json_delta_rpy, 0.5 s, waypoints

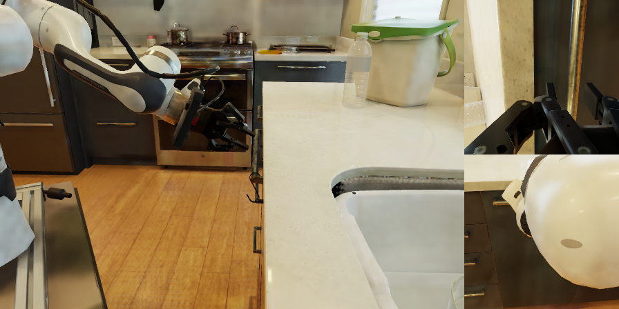R 566 96 -58, 76 -51 -41, -35 22 -91, 36. Camera 141 -613 237, 44 82 -38, 88 -47 0

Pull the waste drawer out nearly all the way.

{"arm": {"position": {"x": 20.7, "y": -10.9, "z": -19.4}, "rotation": {"roll": 0.3, "pitch": -0.3, "yaw": 0.6}, "grip": 0.40}}
